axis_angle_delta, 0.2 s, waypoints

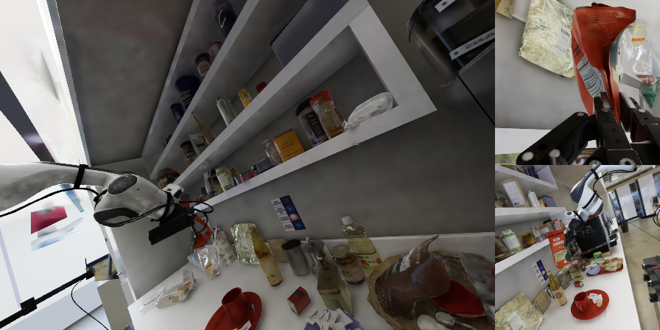R 579 187 432, 54 60 -58, -75 66 -2, 15. Camera 356 -545 483, 67 73 10, 69 -58 -43

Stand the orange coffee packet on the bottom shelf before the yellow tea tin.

position: -0.1 -3.1 2.6; rotation: -0.12 -0.36 -0.92 4.3; gripper: 0.0
